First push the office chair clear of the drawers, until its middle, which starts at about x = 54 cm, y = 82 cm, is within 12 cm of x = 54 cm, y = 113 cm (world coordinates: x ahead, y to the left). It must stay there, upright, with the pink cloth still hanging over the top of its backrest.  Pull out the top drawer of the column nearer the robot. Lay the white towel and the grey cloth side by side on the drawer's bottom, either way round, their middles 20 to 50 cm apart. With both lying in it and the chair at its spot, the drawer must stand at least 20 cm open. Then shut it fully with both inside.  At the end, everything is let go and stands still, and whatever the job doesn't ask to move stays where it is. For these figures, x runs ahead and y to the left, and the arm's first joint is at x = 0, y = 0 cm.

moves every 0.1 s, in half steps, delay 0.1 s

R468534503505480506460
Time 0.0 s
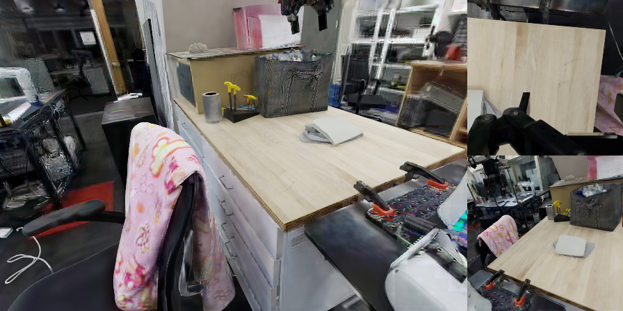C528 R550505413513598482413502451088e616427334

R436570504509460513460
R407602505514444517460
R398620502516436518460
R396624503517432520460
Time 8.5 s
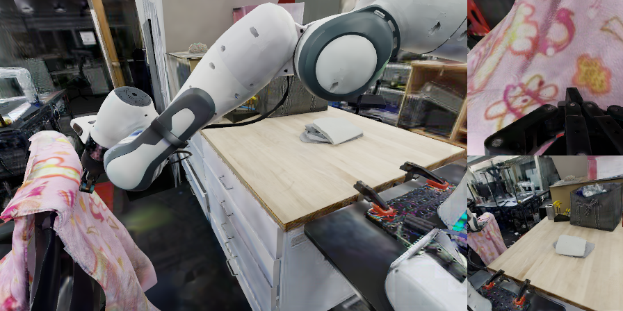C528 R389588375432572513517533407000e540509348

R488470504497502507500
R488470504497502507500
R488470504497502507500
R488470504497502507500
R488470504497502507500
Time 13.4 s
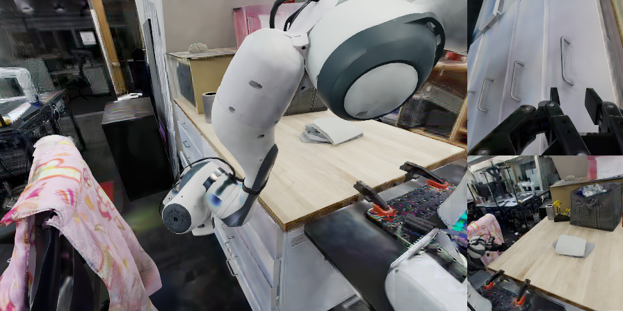C528 R476627417511548587563429531034e539505332

R498504501
R497502502
R494502502
R495502504
R495502504
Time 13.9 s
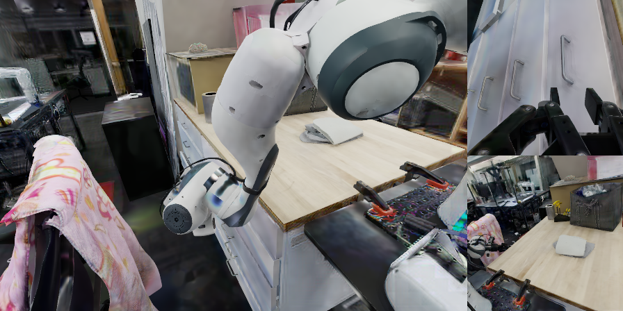C528 R476628417511548587563429531034e539505332

R497500502
R497502502
hold
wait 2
R504514529499504498492
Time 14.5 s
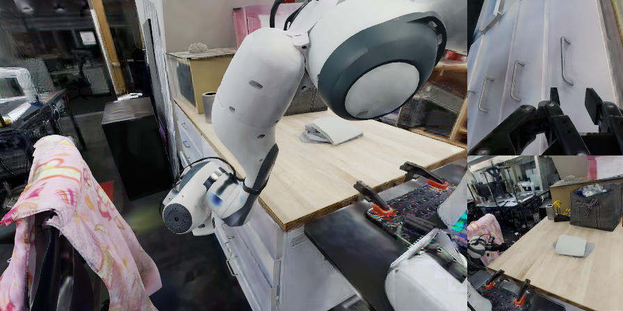C528 R476627417511548587563429531034e539505332

R506526557495508496492
R506528560492510496495
R504538574489512495500
R501544580485514493500
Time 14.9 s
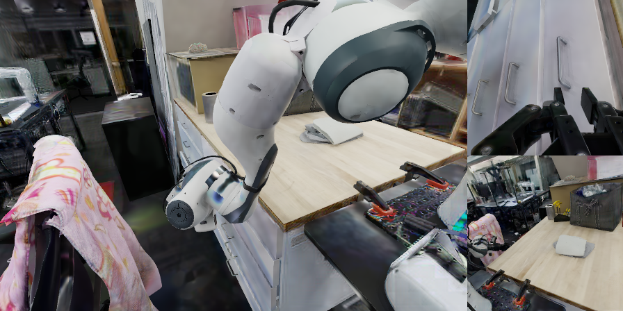C528 R477629423513548587564429529026e539507335

R498542563484512494500
R498548563484512494500
R499548560484512494500
R498544548485512493500
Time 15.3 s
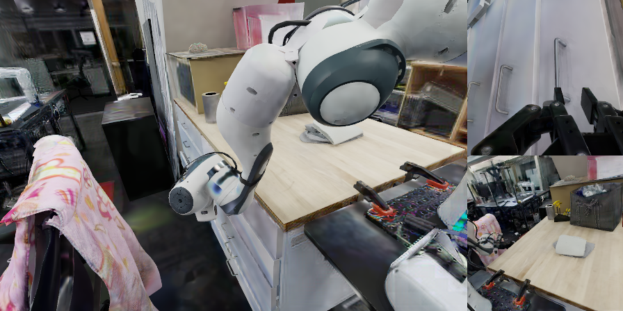C528 R479632434518551584564429529026e540512344

R499542543486510495500
R501538536489508495500
R504536529492506496500
R502532523493504497500
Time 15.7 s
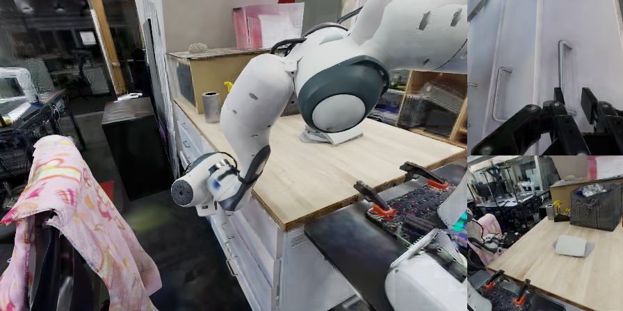C528 R480637442520553582564429530026e541517350

R501530519493504497500
R499524513493504497500
R498520511493504497500
R499520513493504497500
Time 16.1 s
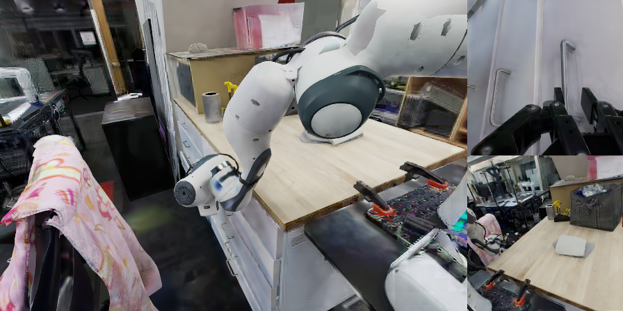C528 R480639445521553582564429530026e542520352

R501520514493504497500
R503522518493504497500
R502520516493504497500
R501516512493504497500
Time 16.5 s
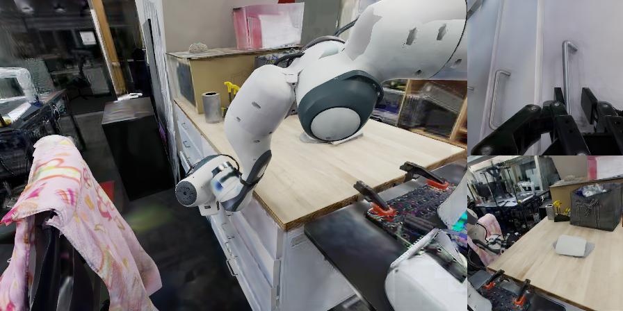C528 R481641446521553582564429530026e542522354

R499514506493504497500e509516526
R497512502493504497500e509512523
R497510502493504497500
R499504506495504496500
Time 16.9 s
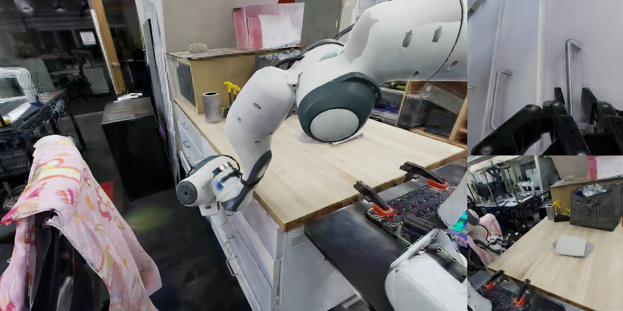C528 R481642447521554581564430530026e543523355

R499502506
hold
hold
hold
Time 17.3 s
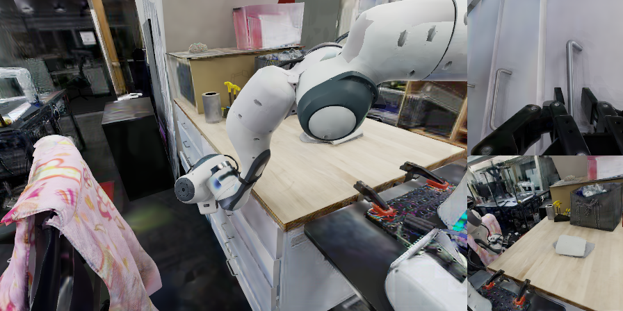C528 R481642448523556580564430531026e544524357

hold
hold
hold
hold
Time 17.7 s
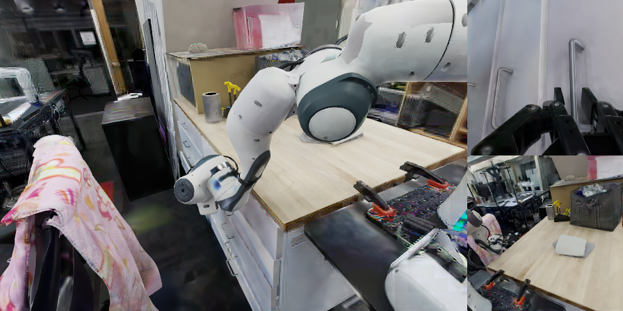C528 R481643447523556580564429531026e544525357

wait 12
R503498500502500499474
R503498500502500499474
R503498500500500500478
R502500499500500500489
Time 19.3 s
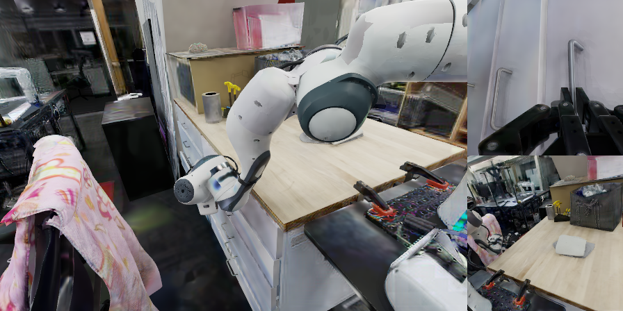C528 R481642448523555580563429530010e544525357

R500502497498498501492
R500502497498500501492
R500502497498498501492
hold
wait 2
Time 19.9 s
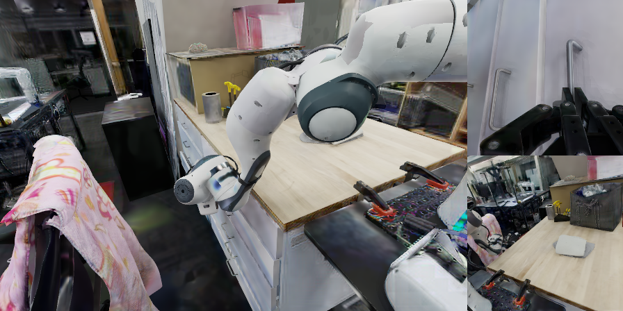C528 R481642448523555580563429530009e544525357

hold
R479502488502496506491
R458502479504494509491
R437502471508490514491
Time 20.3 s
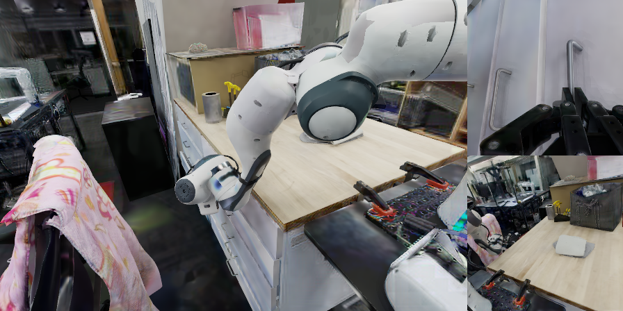C528 R481642448522555581564429531009e544524357

R416502462510486517491
R423502464509486516491
R416502462509486516491
R417502464508488514491
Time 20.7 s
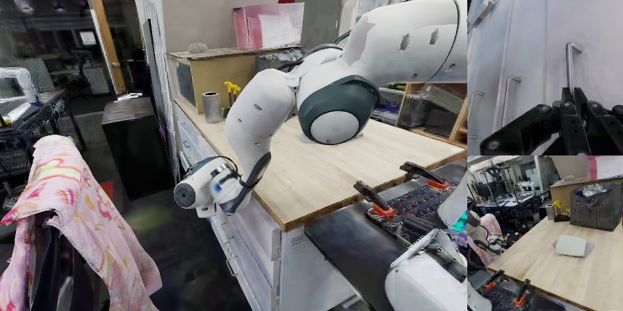C528 R476642445516554583566432531009e543525355

R421502466508488514491
R435502471508490511491
R439504473507490510491
R442504475507492510491e511542502
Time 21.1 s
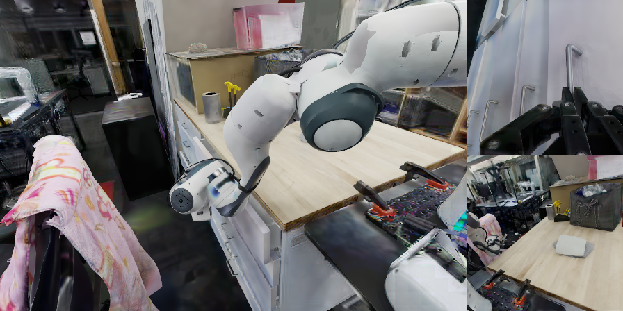C528 R469642443511553584567434533009e543527353

R445504475507492510491e512542503
R446504477507494510491
R450504479504496509491
R454504481503498508491
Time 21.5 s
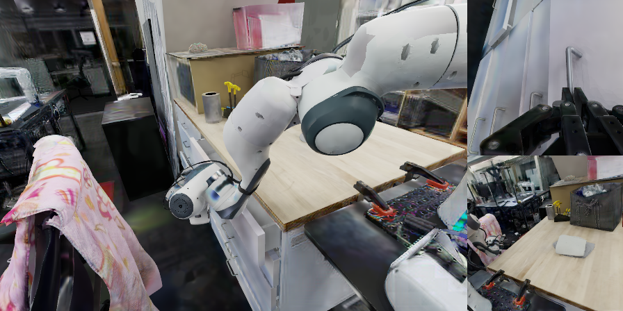C528 R465642441506551586568435534009e544529353

R457504482503498508491
R462504485503498508491
R469504488502500506491
R473504490504500505491
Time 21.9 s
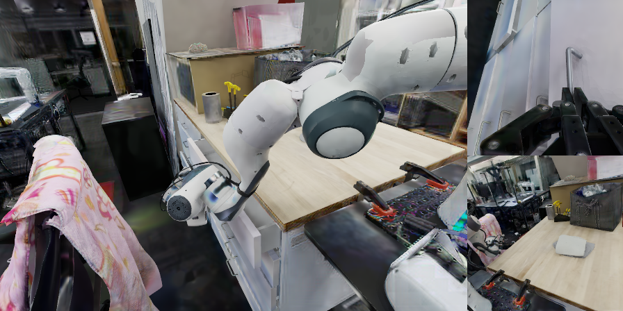C528 R463642439504550586568436534009e544530353

R477504492
R479504491
R480504492
R480504492
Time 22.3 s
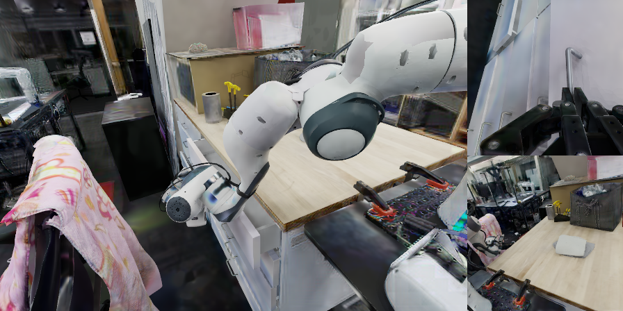C528 R462642439504549587568435534009e544531353

R480504492
R480504492497500507491
R480504492496500505491
R480504492496500505491
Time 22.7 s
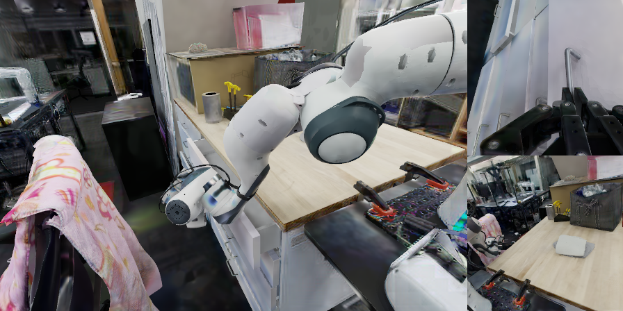C528 R462642439504548588568435533009e545533353

R480504492496500505491
R480504492496500505515
R480504492496500505515
R480504492496500505515
R478494504499500506505
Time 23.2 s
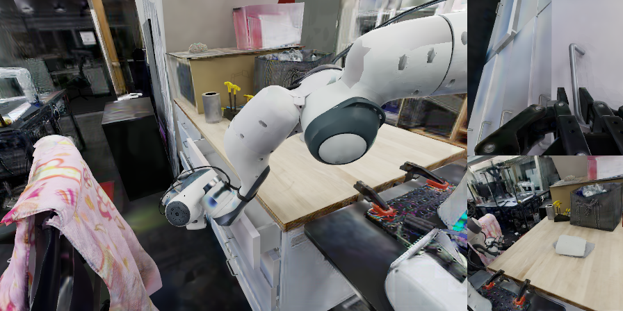C528 R462643438504549587568435533022e545533353

R480490507
R480490507
R484490504
R485492503
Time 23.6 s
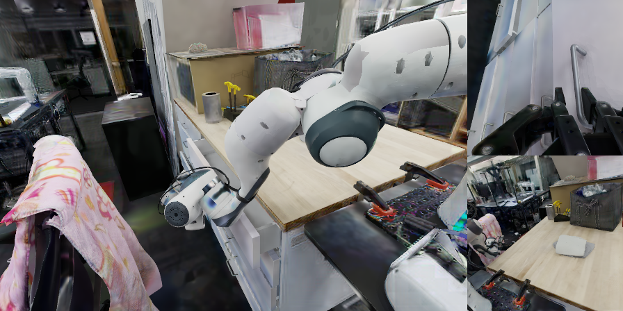C528 R461643438504549587570436533024e546535353

R490494500
R494496499
R496498498
R494478492
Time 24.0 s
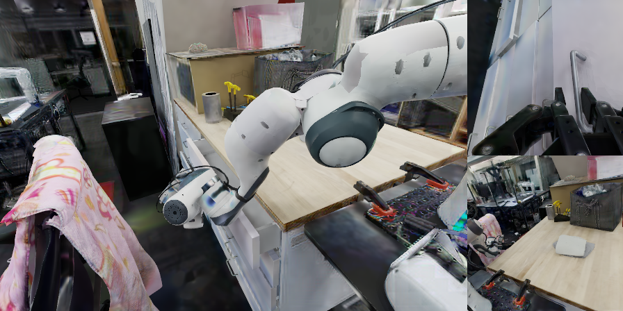C528 R460643438503549587571437533024e546535353

R489458485499498496500
R489440478
R495424469500502497500
R514418458490524520500
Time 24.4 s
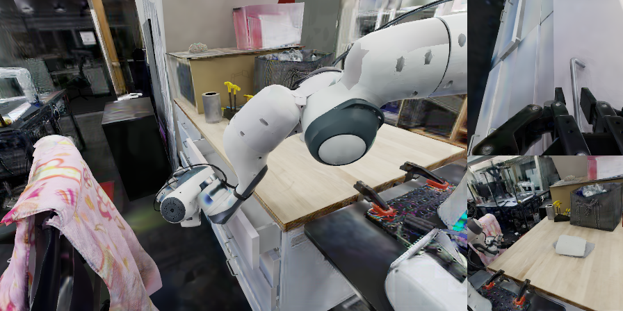C528 R456639438501549587570438534024e545533353

R537420452480544541500
R557424446472560560500
R571426441467566571500
R584430435464570573500
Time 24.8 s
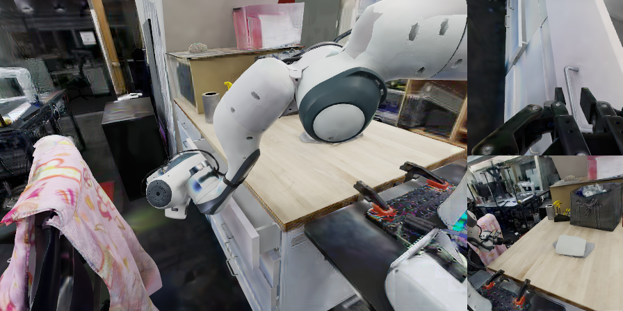C528 R453629432503557582587458526024e542520351

R593432431462572574500
R602436429461574572500
R609440432461574572500
R624444440460580564500e545324514
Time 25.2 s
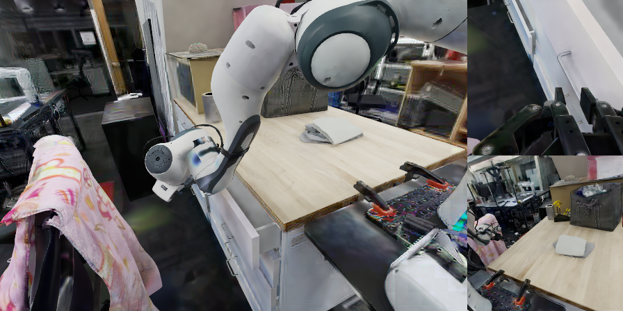C528 R455621426500571570600500501024e541500351

R636448449458586555500e554338527
R652456465454594543500
R658462473451598535500
R658472480451598531500
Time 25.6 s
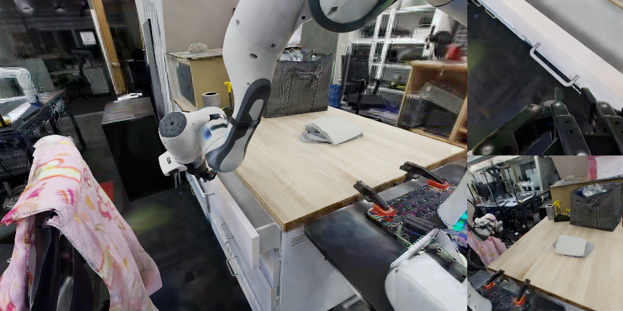C528 R466615424502584555588525459024e546483356

R654480481449598529500
R635512479458578520500
R616542473467560512500
R590572465478540504500
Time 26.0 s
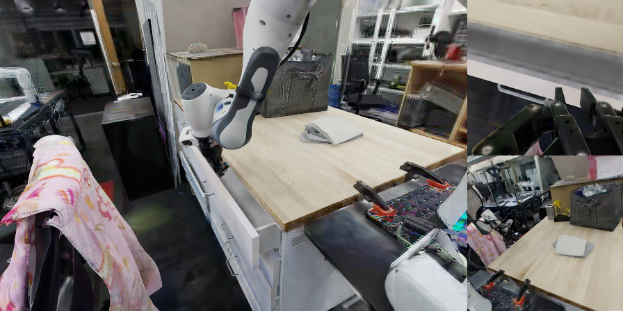C528 R481614427507594532558523422024e554475366

R567592457483526497500
R544592456488516497500
R531586461490512497500
R513570466493510500500
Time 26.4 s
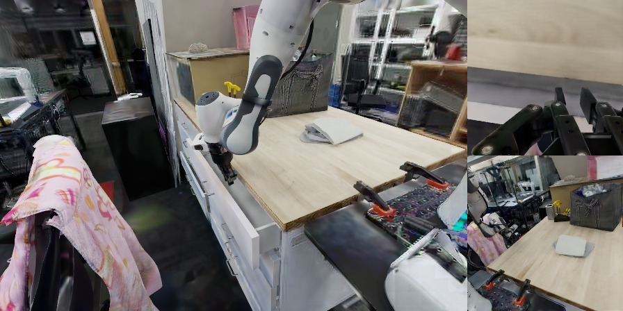C528 R488624425508597524548517414024e555478371

R499556471494508505500
R487536468493506507500
R480522465491506509500
R476512463491506509500
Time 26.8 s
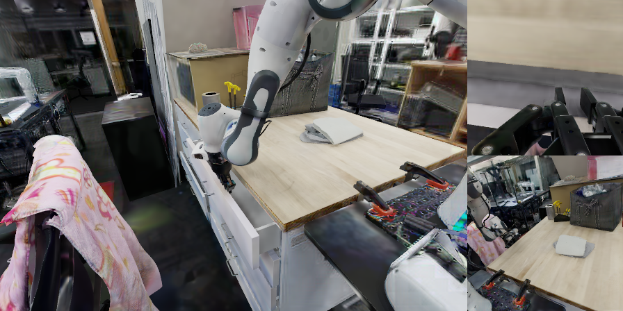C528 R485631423504598522547517413024e553484373

R467508457491506511500
R451506449492504513500
R436506442493502515500
R426506438493502515500
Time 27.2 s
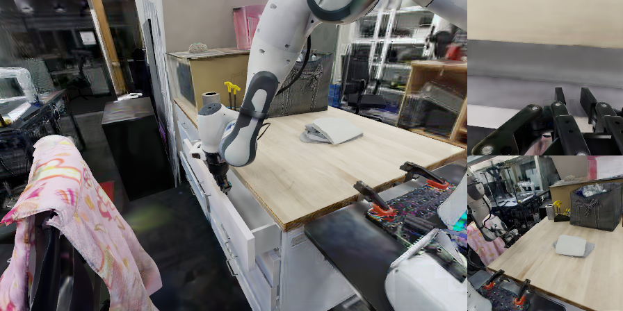C528 R480632421499598519545517412024e553485374

R418504434494502516500
R410504429494504516500
R403506427496504515500
R399508425497504512500
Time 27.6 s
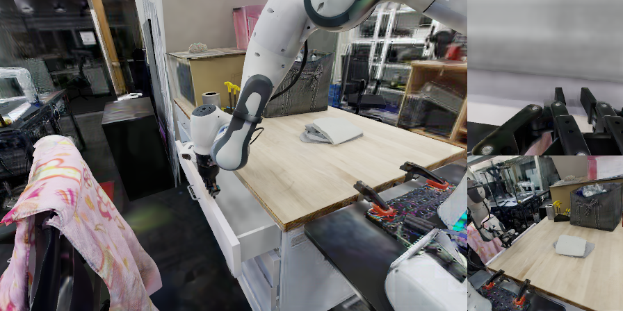C528 R469631416491598517543519412024e552488373

R395508423497502512500
R392508422497502512500
R393510424497504512500
R395510426497504512500
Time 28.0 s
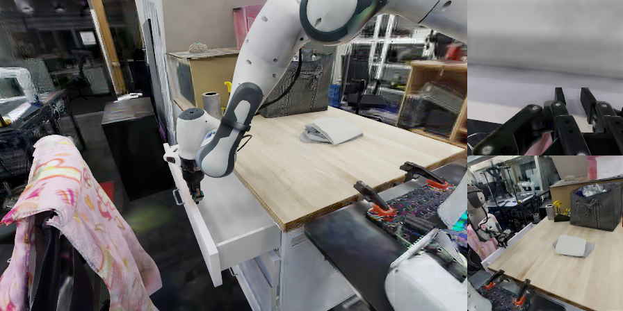C528 R454631409483597516542522412024e549494370

R397512426497504510500
R401512428497504510500
R405514430497504507500
R415514433496506505500
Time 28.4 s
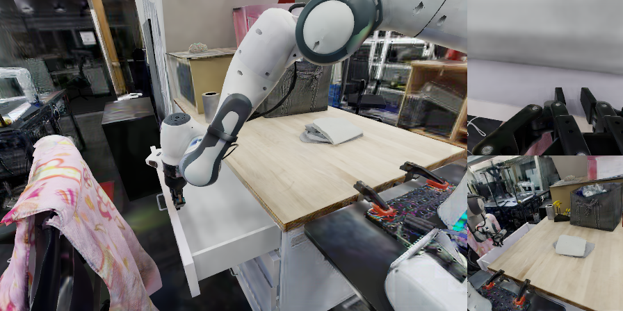C528 R439630402476596516541525412024e546502367

R423516437498506504500
R448516449
R471516459
R492518469498504497500
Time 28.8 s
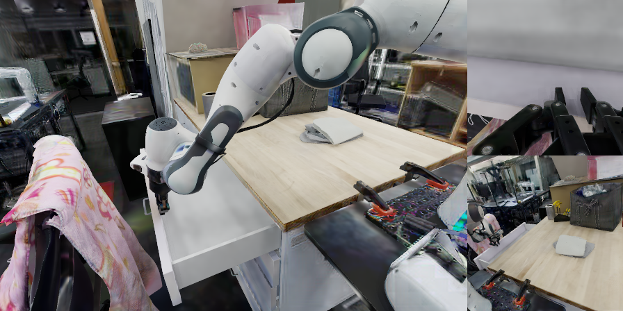C528 R428630397471594516539526412024e544511363

R505518476497504492500
R512518479497504492500
R512514479497504492500
R510510483
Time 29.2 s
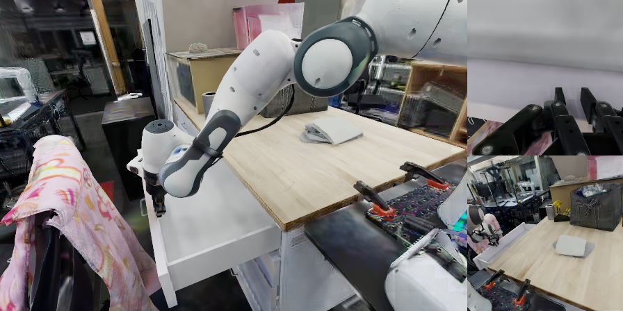C528 R426631395472595515538525411024e544513362

R507506490
R504500495
hold
hold
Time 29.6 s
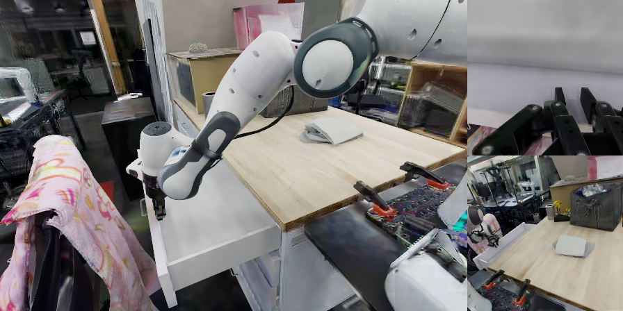C528 R427633393474595515538524410024e544513361

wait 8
R530466511500498497540
R557434521499498496540
R586400534497498492536
R613378547494498492526
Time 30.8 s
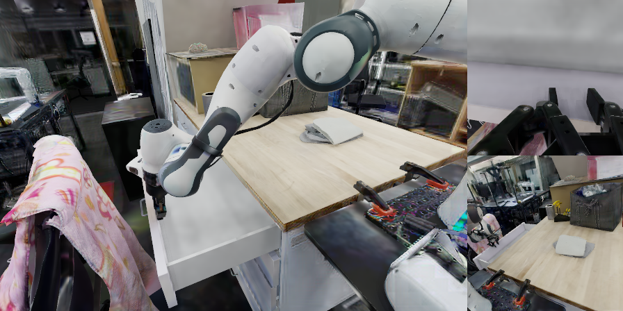C528 R429629394474595515538524411042e544508362

R635360558493496490517
R651354559492492489507
R656354553491490487500
R660354548489490488500
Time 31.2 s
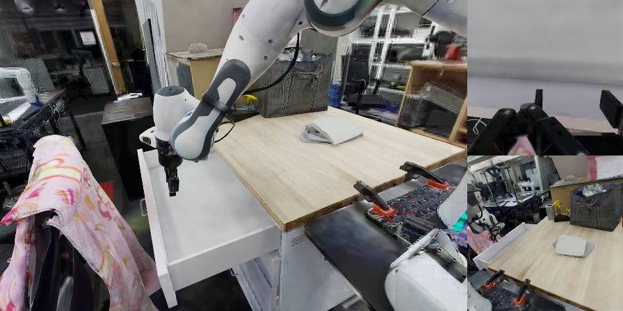C528 R441610407477596514536522409064e550486369

R665364544489490488500
R669372546491490487500
R675392551491490487500
R677406557492488489500
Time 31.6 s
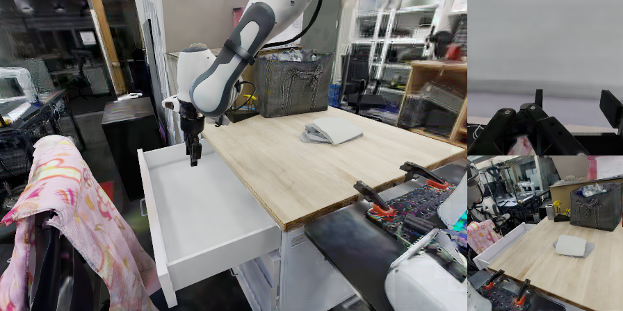C528 R461591419481598510537517409064e564466375

R682430564492488489500
R684446567493488490500
R682468568493490490500
R678482569491490491500
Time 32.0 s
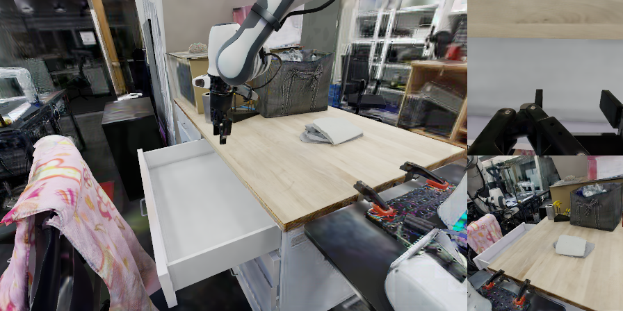C528 R486581432486599507539512409064e579453377

R675490569493490493500
R670494572493490493500
R669494573493490493500
R664494574493488493500
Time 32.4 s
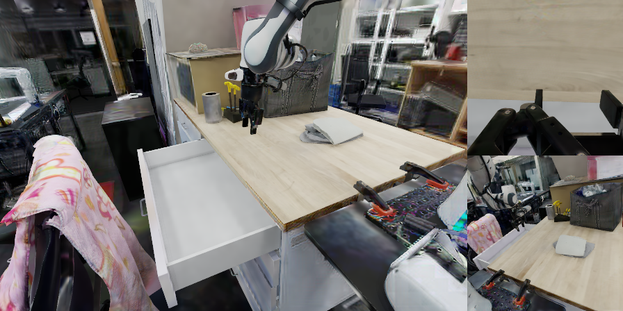C528 R512580446490599503540507409064e590448380

R661492576494488495500
R660492579495488494500
R662494581495490494500
R661494584495490494500
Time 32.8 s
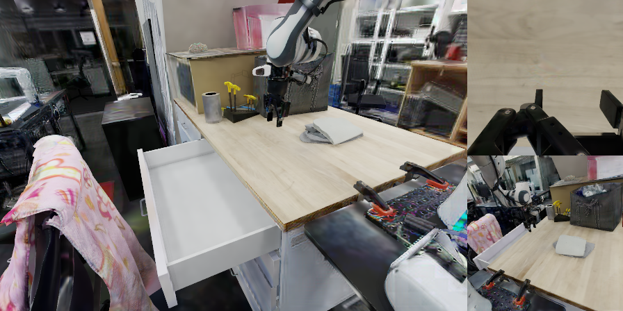C528 R537581460493600500542503409064e599447383

R660494585494490495500
R657494592494490495500e557516535
R653496597494490495500
R651500603494490495500
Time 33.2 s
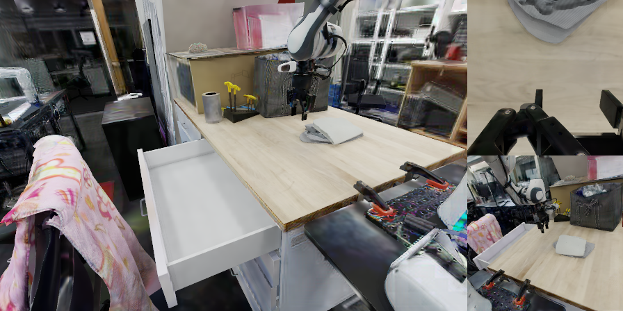C528 R563580472497600498542499409064e607447386

R652508608494490495500
R652512612494488492500
R655516615494488492500
R656516617494488492500
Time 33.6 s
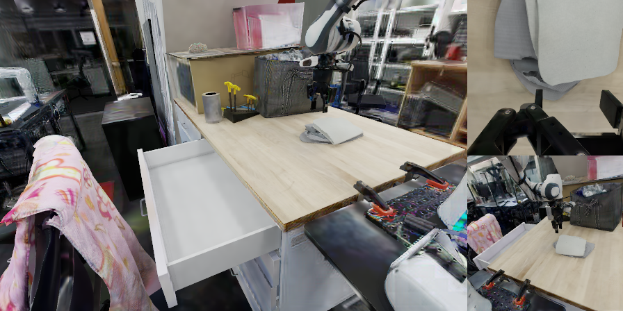C528 R587579485500600495542496410064e614450391

R609516589495490494500
R562516562496490495500
R520514538498490497500
R499510523498490497500
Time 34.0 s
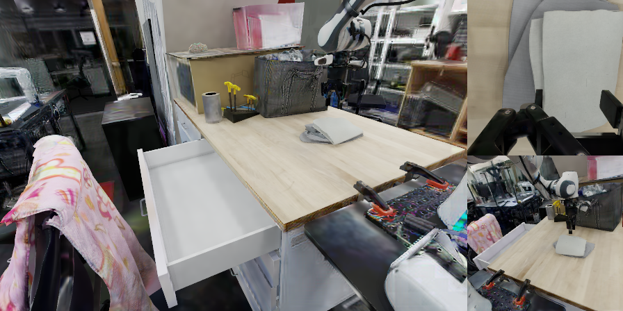C528 R604580496501600493543493410064e619456397

R497506517499490496500
R502504513500490497500
R504504512499492498500
R503504508
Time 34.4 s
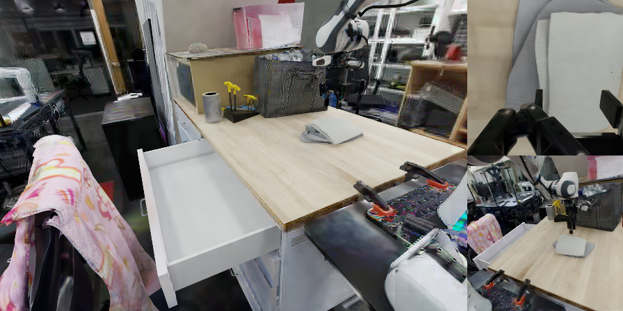C528 R603581497503600493545492411064e619458398

R504504505
R502502503
hold
hold
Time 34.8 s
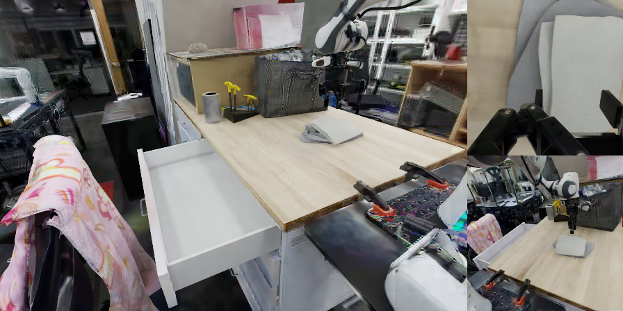C528 R603581499503600492547492412064e619459399

hold
hold
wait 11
R507530510493498500500
R512562523483498500500
